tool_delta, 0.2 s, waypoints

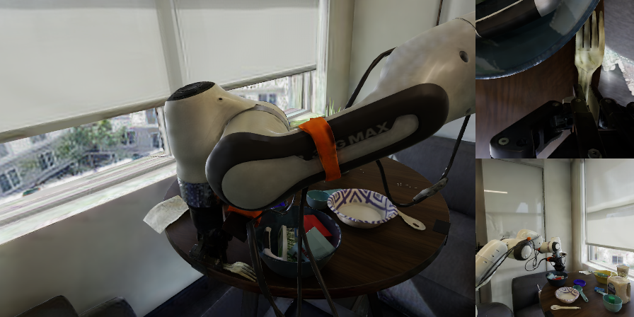R -68 397 439, 1 99 12, -46 11 -88, 11. Camera 412, -3 38 92, 100 8 0

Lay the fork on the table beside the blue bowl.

R510491495503499500489
